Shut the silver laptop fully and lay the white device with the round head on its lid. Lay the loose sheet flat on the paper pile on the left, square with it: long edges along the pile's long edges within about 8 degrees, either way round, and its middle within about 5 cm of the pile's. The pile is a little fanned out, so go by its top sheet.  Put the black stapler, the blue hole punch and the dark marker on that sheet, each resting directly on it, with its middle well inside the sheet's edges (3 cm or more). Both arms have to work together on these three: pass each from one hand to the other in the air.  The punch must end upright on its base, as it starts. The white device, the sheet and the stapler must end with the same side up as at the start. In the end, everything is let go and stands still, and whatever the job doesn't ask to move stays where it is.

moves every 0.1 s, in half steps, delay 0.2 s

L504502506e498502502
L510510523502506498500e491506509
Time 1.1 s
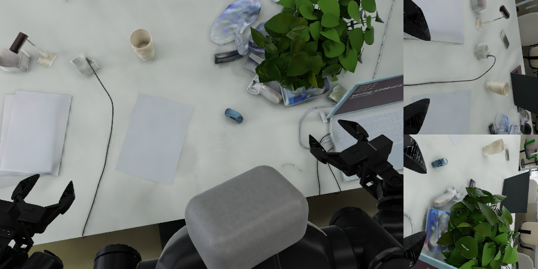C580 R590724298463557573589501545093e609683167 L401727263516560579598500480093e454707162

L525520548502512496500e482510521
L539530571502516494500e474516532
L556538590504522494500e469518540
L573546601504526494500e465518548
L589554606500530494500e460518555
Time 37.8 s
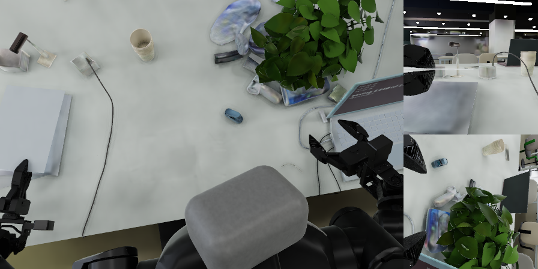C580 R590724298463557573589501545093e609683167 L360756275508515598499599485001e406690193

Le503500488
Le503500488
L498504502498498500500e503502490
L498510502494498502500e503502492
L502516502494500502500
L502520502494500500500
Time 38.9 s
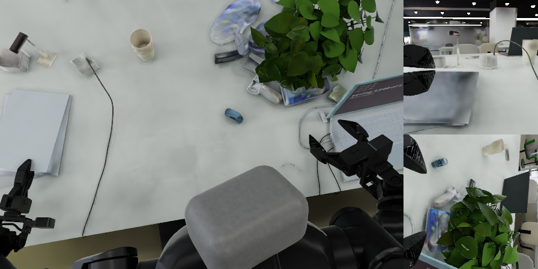C580 R590724298463557573589501545093e609683167 L360762276508524597498597476001e407691194

L502512500492500501500
L502512498490500501507
L502514498486500501509
L500512498486500501507
L502512498486500501513
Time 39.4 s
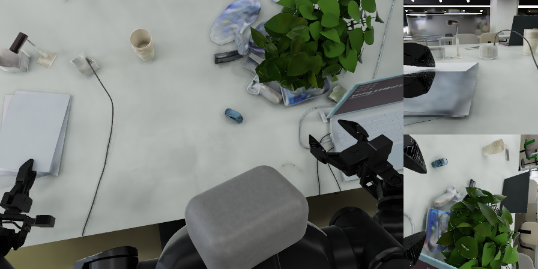C580 R590724298463557573589501545093e609683167 L360766276507534594497594467008e407691191

L502512498486500501511
L502508498488500501509
L502508498490500501500
L502506498492500499500
L500506498492500499512
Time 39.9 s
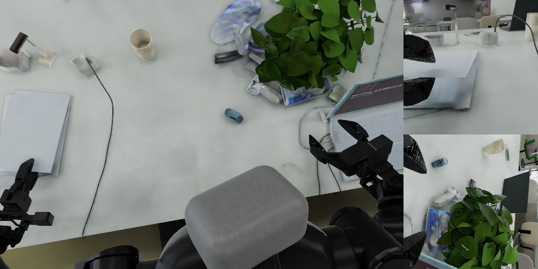C580 R590724298463557573589501545093e609683167 L360769275507545589496589455023e408690187

L500506498490500501512
L502506498488500501509
L502506500488500501500
L500508498490500499500
L500506500492500499500
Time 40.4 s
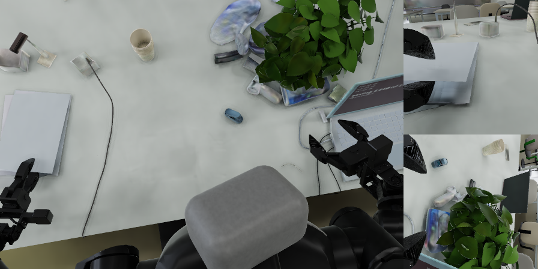C580 R590724298463557573589501545093e609683167 L360771275506554584495584446034e408690185

L500506500490500501507
L500504500488500501507
L500506500488500501505
L502506498490500501500
hold
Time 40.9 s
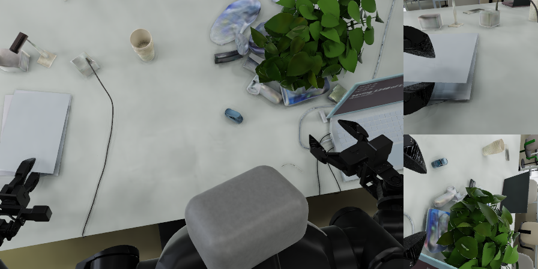C580 R590724298463557573589501545093e609683167 L360773274506563577495578437040e408689184

hold
hold
hold
L498502494
L499500490
L497500482
